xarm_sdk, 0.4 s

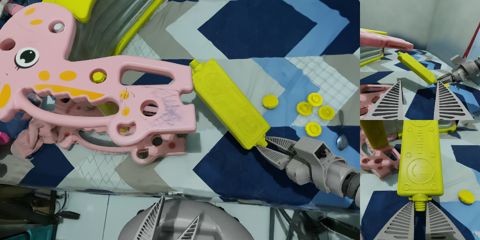R 536 -208 119, 45 49 -74, 75 -67 1, 24. L 341 33 271, 88 -42 -22, -38 -90 22, 78. Camera 396 16 791, 29 5 -96, 7 -100 -3
right.set_servo_cartesian([536.2, -208.0, 119.1, 178.9, -42.1, 48.9])
right.set_gripper_position(169)
left.set_servo_cartesian([340.7, 32.9, 270.6, 135.2, -72.1, 20.7])
left.set_gripper_position(550)

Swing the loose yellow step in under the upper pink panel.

right.set_servo_cartesian([469.9, -225.3, 110.2, 181.5, -55.4, 46.0])
right.set_gripper_position(0)
left.set_servo_cartesian([339.7, -1.0, 275.3, 120.1, -72.4, 31.2])
left.set_gripper_position(564)
